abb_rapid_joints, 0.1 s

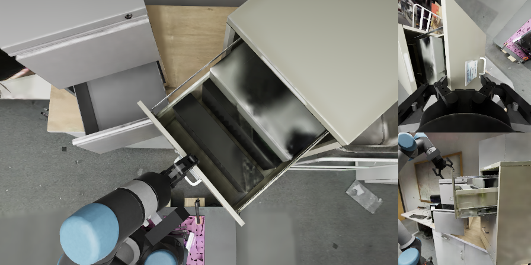R joints -214 -110 59 -72 -99 103, 321 -102 716, 36 -42 -83, -54 64 -55, 85. Camera 290 -143 1414, 17 0 -99, 0 -100 0
MoveAbsJ [-214.1,-109.7,59.3,-72.3,-98.7,103.1], vmax, fine, tool0;
g_MoveTo 85.0;

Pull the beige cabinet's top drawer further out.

MoveAbsJ [-216.9,-107.0,53.3,-69.6,-95.1,100.9], vmax, fine, tool0;
